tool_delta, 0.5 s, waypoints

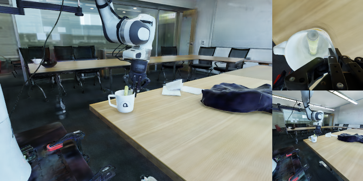R -7 241 724, -15 99 -2, 98 15 11, 7. Camera 322, 0 29 96, 100 -1 0

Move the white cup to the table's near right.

R422547453501492446493
